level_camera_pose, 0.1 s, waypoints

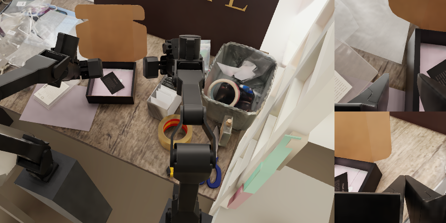R -8 727 622, -38 55 75, 93 24 29, 0. L -298 786 625, 2 79 61, 99 -8 7, 25. Camera 882, 0 86 51, 100 0 0
R498682405462555575593524529000 L426696406502579561599492507025

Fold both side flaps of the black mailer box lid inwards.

R497682409462555574593523530000 L422694409508575566599489501026
